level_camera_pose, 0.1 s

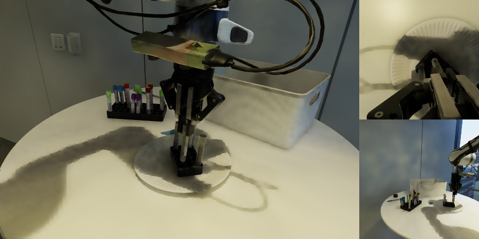R 19 226 431, -8 100 -2, -81 -5 59, 16. Camera 346, 1 44 90, 100 -3 0
R505557358492600498419495559016

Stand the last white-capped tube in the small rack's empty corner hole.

R504557358492600498419495559000
